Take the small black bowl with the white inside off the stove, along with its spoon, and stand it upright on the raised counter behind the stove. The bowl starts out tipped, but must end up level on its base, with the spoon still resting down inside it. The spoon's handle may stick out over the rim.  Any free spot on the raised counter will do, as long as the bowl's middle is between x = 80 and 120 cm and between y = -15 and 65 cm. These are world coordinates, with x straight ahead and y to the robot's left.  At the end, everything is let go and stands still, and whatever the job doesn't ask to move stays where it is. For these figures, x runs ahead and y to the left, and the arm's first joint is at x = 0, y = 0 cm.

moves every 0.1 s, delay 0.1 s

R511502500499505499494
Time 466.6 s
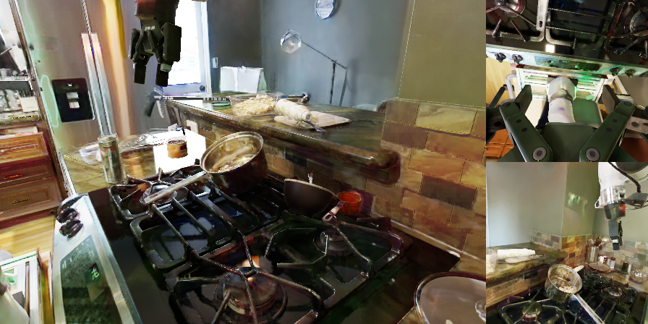C521 R449515389482597483570500428089e371445325

R523505500498511498494
R537508500497517496490
R548509500496521495494
R544507501496517496500
R546507502496517496494
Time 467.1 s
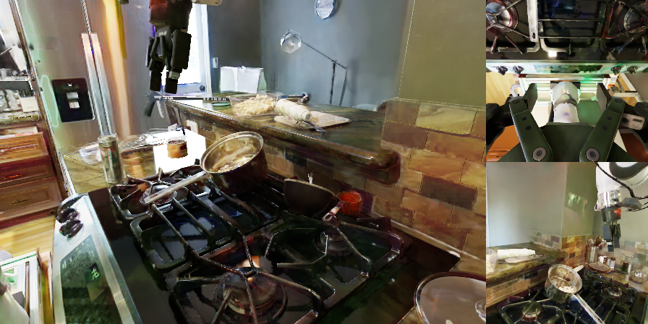C521 R458518389482597484556497417077e375445329

R548508502495517495494
R549507502495517495500
R551509502495518495495
R553511502495518496495
R555513502495518496500
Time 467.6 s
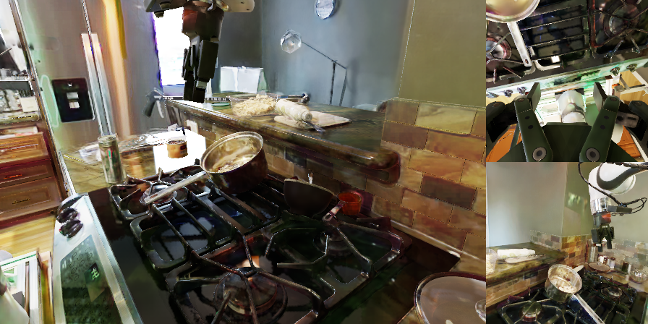C521 R473522389483597483538491408065e385444336

R542509502496513496500
R543510502497513496494
R544510502496514496494
R550512501496516495495
R541509500496512496500
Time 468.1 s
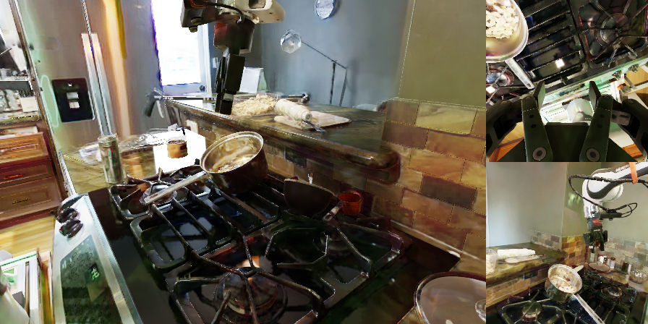C521 R487528390483597483521486403059e396446342

R543512501496513496494
R545514501496514496494
R550516501496516495495
R541512500496513496500
R542515500496514496500
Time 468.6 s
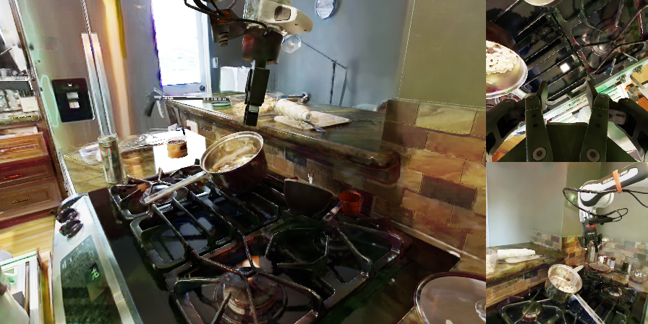C521 R500534390483597482504483402053e407449347

R544516501496515495500
R546518501496516495500
R548522500495518495500
R549525500494519495500
R544522500495517495500
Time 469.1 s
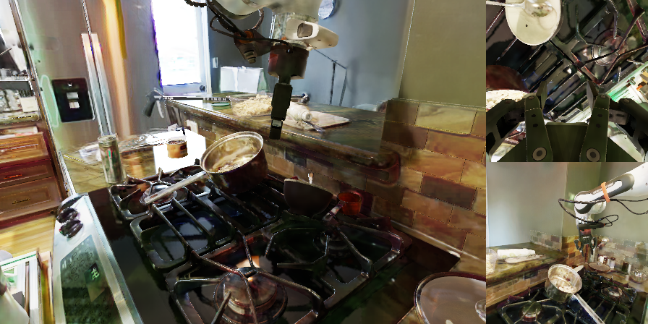C521 R513542390483597482484479404054e417454351

R539522500495517495500
R534519499495516495500
R529516499496515495500
R525513499496513496500
R519507499497509496500
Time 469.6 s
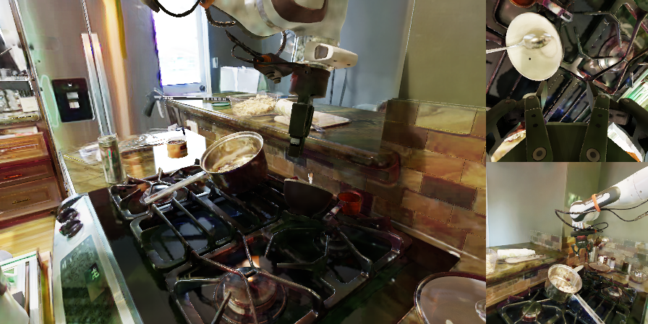C521 R522551389483597481465476410054e426460355

R515506499498508497500
R513505499498507497500
R511506498498507497500
R511507498498507497500
R510508498498507497500
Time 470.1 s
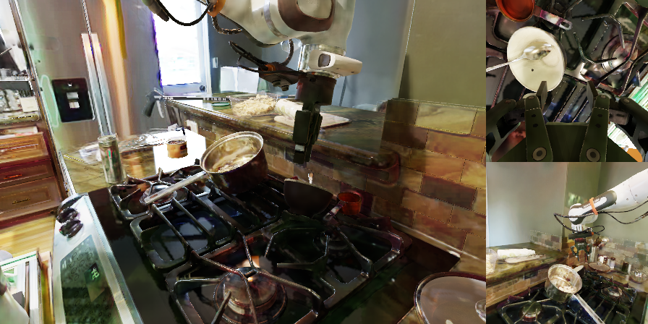C521 R524554389483596480458475413054e428462356

R510508499498506497500
R509506499498505497500
R508503499499504497500
R507501499499503498500
R506499500
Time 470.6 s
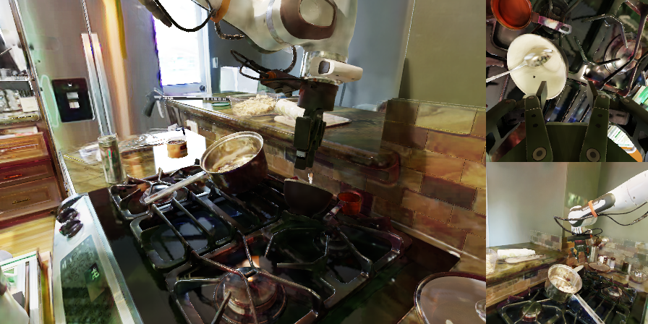C521 R525556389483597480453474416054e429463357

R505499500
R505499500
R505499500
R505499500
R504499500
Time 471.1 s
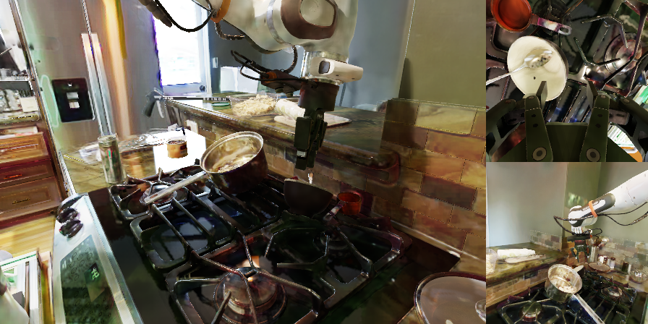C521 R526556388483597480452474416054e430463357

R503500501
hold
hold
hold
hold
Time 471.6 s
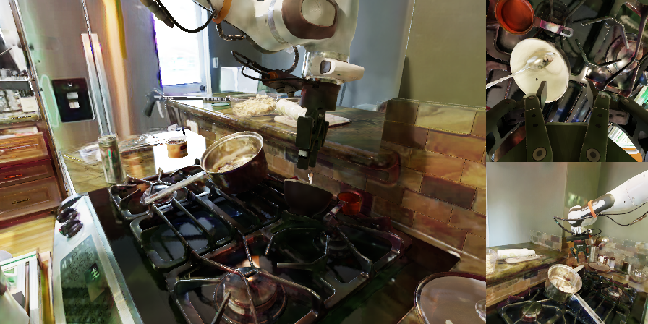C521 R527556389484597480451474416054e430463357

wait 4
R497508497
R495517496
R494524494
R492528493
R491526493
R491523493
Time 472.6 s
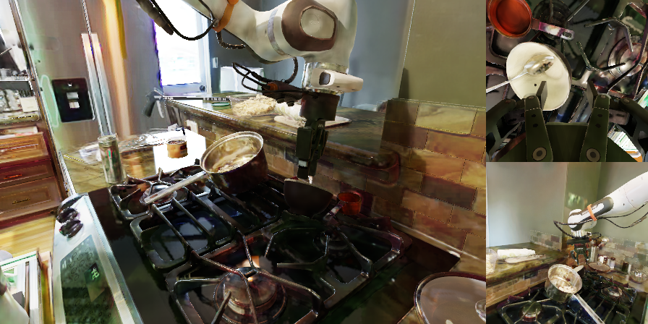C521 R527563388484597479451474416054e431464357

R492519494
R492516494
R493513495
R493510495
R494507496500500500460
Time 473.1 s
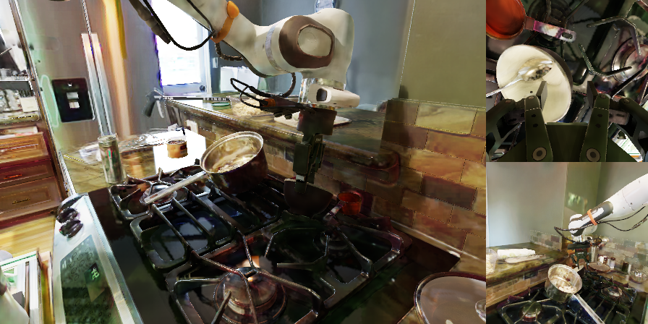C521 R525569386484596479452474416054e431464357

R494504497500500500460
R495503497500500500460
R495502498501500500460
R495502498501500500470
R495502498501500500480
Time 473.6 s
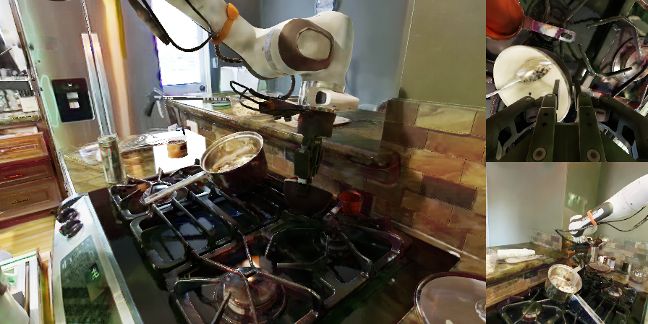C521 R525570386484596479452474416010e431464357

R495501498500500500490
R496501500
R497502500
R497502500
R497501500
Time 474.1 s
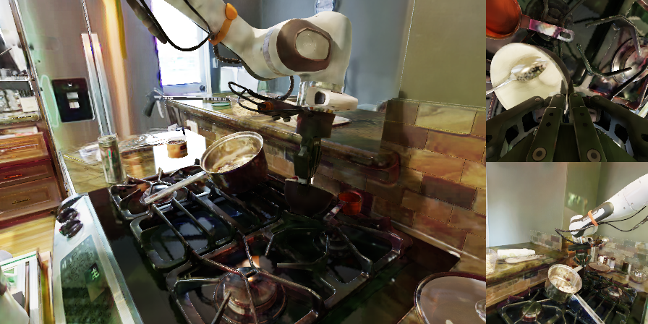C521 R525570386485597479452474416004e430464357

R497501499
R497501499
R497501499
R497501499
R497501499
R497496499
R497490498
R496482497503500499496
R494473496505500498497
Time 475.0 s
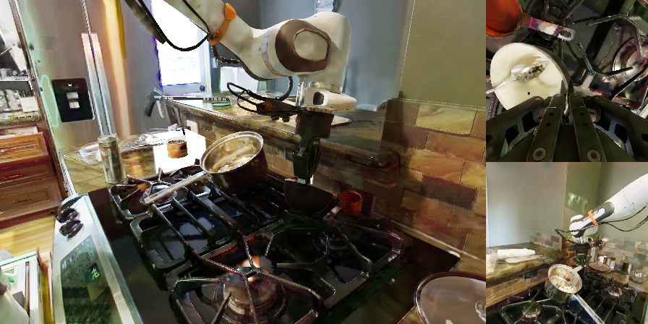C521 R524570386485597479452475416004e429462356

R493461496510500494496
R494451498515500491496
R496445502519499488497
R495443504522498487497
R497444506522498487497
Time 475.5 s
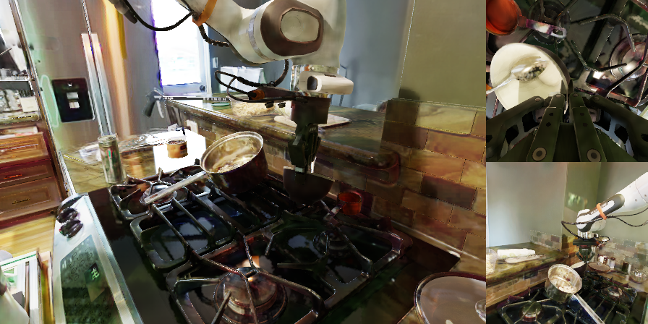C521 R523559384494599492448490415004e420455350

R499447508522498486497
R503447511522498486497
R507447514522498485497
R511445516521497486497
R515444518520497486497
